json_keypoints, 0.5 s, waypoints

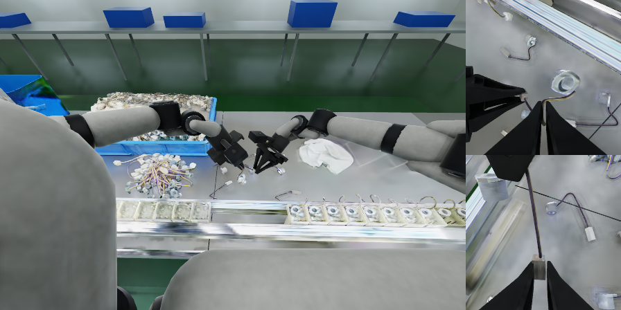R 451 -18 135, -41 59 -70, 89 43 -17, 12. L 414 40 195, -16 -52 -84, -51 77 -38, 4. Base. Camera 67 60 594, 70 0 -71, 0 -100 -1
{"right": {"points": [500.3, -88.6, 218.6, 436.3, -25.1, 137.8, 464.8, -11.5, 132.3]}, "left": {"points": [432.7, 103.0, 295.4, 407.6, 49.3, 190.3, 420.1, 30.6, 199.7]}, "base": [0.0, 0.0, 0.000]}

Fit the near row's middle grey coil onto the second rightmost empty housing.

{"right": {"points": [501.2, -88.6, 220.0, 428.5, -28.8, 141.2, 474.6, -6.9, 132.4]}, "left": {"points": [430.5, 101.2, 292.2, 405.5, 45.5, 188.4, 415.8, 30.2, 196.1]}}
